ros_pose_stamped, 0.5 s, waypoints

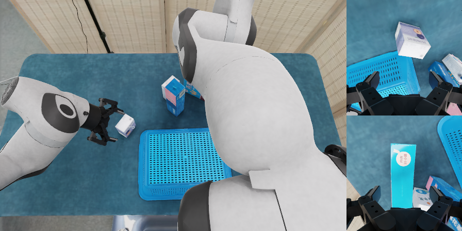R 647 -160 199, 3 5 -100, -88 48 0, 85. L 451 159 152, 6 -49 -87, 96 -23 19, 85. Camera 209 -27 830, 38 0 -92, -1 -100 0
right_pose: {position: {x: 0.6473, y: -0.1602, z: 0.1988}, orientation: {x: -0.508, y: 0.861, z: 0.016, w: 0.026}}
right_gripper: {position: 0.0847}
left_pose: {position: {x: 0.4509, y: 0.1593, z: 0.1521}, orientation: {x: 0.772, y: 0.582, z: -0.130, w: 0.220}}
left_gripper: {position: 0.0845}

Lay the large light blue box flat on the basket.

right_pose: {position: {x: 0.6475, y: -0.1598, z: 0.1990}, orientation: {x: -0.508, y: 0.861, z: 0.016, w: 0.026}}
right_gripper: {position: 0.0850}
left_pose: {position: {x: 0.4512, y: 0.1731, z: 0.1542}, orientation: {x: 0.772, y: 0.586, z: -0.117, w: 0.217}}
left_gripper: {position: 0.0848}
